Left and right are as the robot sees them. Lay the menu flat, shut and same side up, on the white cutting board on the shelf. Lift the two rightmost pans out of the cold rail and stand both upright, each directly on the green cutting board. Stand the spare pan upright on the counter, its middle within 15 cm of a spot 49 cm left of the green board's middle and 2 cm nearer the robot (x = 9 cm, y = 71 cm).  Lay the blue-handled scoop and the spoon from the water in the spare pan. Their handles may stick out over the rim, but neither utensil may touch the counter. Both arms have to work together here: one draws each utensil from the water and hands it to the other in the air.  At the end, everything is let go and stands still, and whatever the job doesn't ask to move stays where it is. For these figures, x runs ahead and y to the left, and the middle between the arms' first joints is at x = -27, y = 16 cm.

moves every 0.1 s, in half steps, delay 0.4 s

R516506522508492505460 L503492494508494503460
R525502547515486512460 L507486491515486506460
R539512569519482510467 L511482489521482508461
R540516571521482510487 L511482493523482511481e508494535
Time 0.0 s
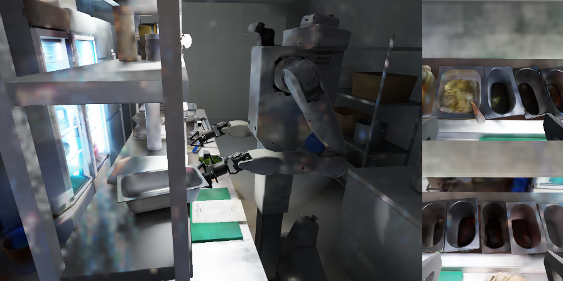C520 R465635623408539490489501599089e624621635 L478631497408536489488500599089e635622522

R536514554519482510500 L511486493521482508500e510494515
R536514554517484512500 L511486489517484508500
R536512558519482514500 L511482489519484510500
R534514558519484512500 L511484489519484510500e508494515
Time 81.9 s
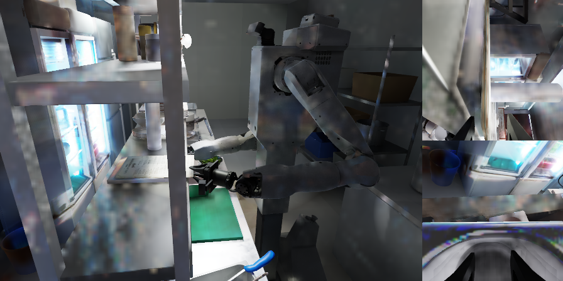C520 R418663609421543543527462588031e565629615 L478603465410499543502400500027e633606465

R516504429488492501538 L525508489498500498508
R519506436488492501538 L531508491e531478493
R522506428486492498538 L537508492e537474496
R522506424486490496538 L537510492
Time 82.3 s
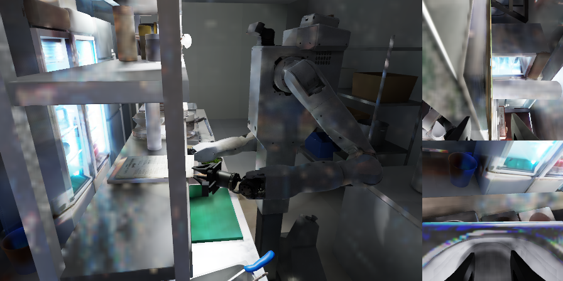C520 R421663594418546535522469593031e568629610 L481604463410499544502400500038e636605465

R527506418485490494538e509500495 L539508492
R529506421485490494538e508500501 L543508495
R517504454490492497538e500502514 L529506495e525488509
R515504470494494497538 L527514497
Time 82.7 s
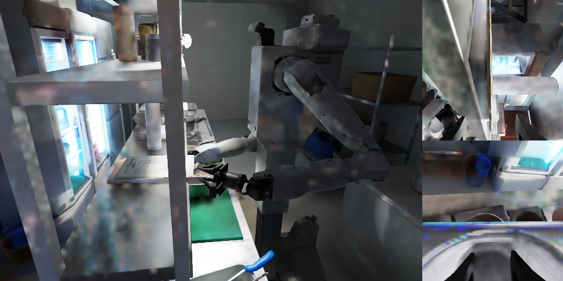C520 R424664583417548528518476595031e570629608 L487604461410499543502400500041e641602465

R507502487496496498538e494502517 L516508498e516492504
R524508466493494493538 L508506497
R539512442487488489538 L504506498
R531510455491492491538e509502507 L502504500e502498500
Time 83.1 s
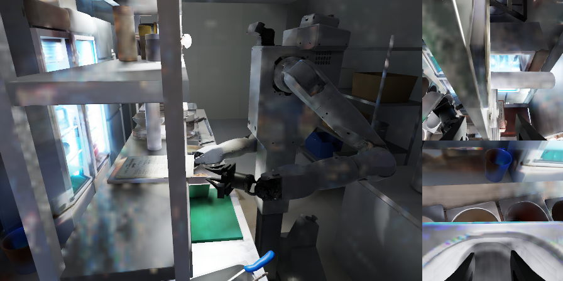C520 R429664569417553519511484598031e571629607 L494604460410499544502400501041e647599467

R533512455491492491538 L502504500
R521512474495494493538e500502518 L502504498e502498498
R532516481493492489538
R547520471492488485538
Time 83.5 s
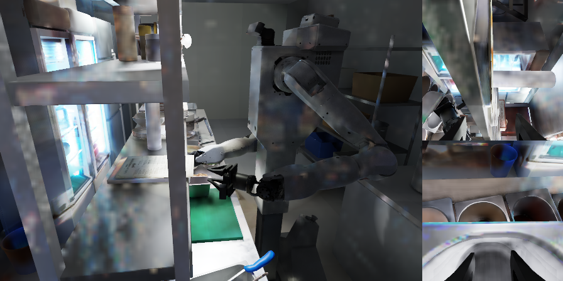C520 R432665565418556514508487599031e572629609 L495604460410499544501400501041e648598467

R539516472493490489538e515502514 Le500498498
R540518466493490487538
R552530469492488481538
R561532479494488479538
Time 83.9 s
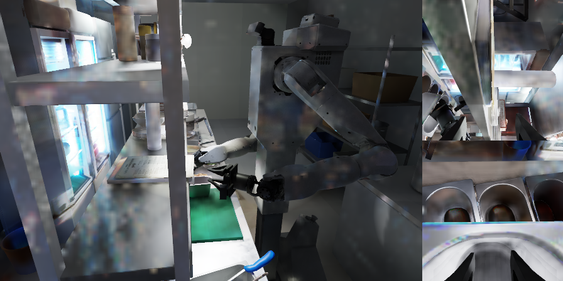C520 R438667559422562508502491600031e573630611 L495604460410499544501400501041e648598467

R563536479494488479538
R564546481494486479538
R540530488495490487538e502504532 Le500500500
R542532488497490488538e500504534
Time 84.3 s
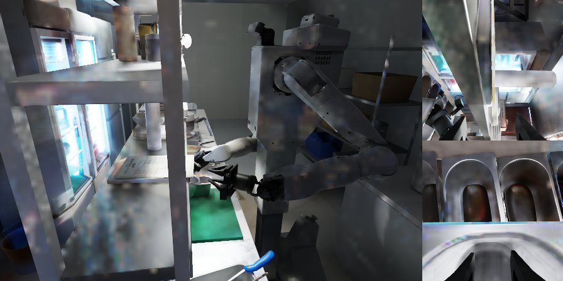C520 R447671554428570500495494600031e577630613 L495605460410500544501400501041e648598467

R541534490498490486538
R547548495498490484538
R554560488498488482538
R547556491498490484538
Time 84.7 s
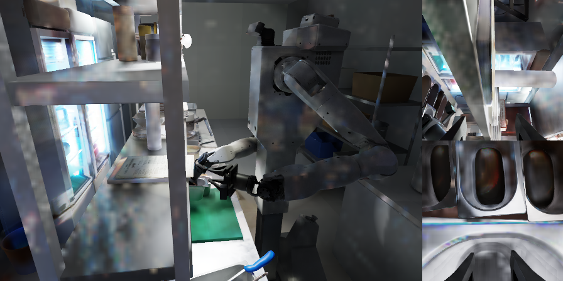C520 R457678551437578494487497599031e581630616 L495605460410500544501400501041e648598467

R531546495499494490538e493502523
R515538496499498494538e485502523
R505532494498498498538
R500528500498500500538
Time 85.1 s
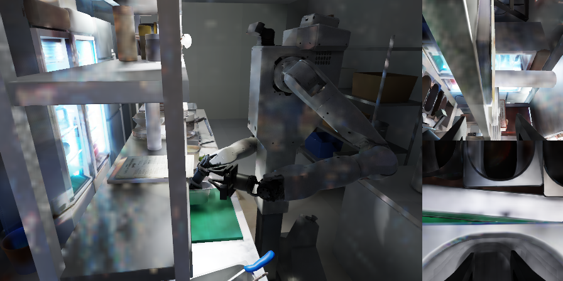C520 R464686551445583490480499598031e581631620 L495605460410500544501400501041e648598467

R503516494498498498538
R507508491496498498538
R507504491496498498496
R509502491
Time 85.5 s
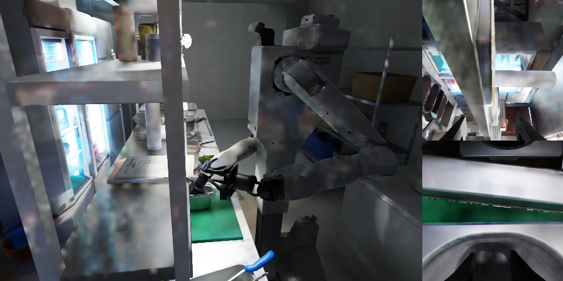C520 R467693552447585490479498598031e580631623 L495605460410500544501400501041e648598467

R509502493
R511504493
R517480496498498502487
R521454496495498510487e521500528
